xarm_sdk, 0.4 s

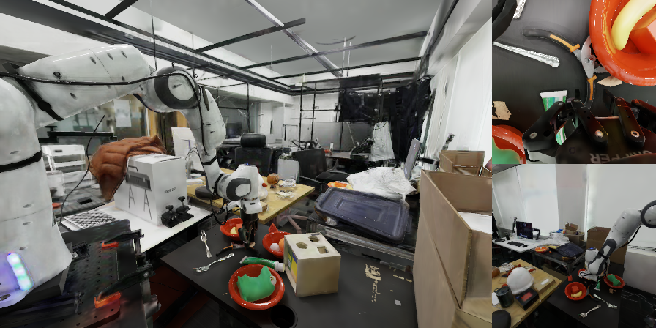R 624 72 42, 0 -1 -100, 91 41 -1, 42. Camera 169 -561 548, 56 81 -20, 82 -57 0
arm.set_servo_cartesian([624.2, 72.4, 42.3, -179.5, 0.4, 114.3])
arm.set_gripper_position(410)

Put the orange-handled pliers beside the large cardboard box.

arm.set_servo_cartesian([630.1, 71.3, 20.4, -179.9, 0.3, 114.2])
arm.set_gripper_position(409)
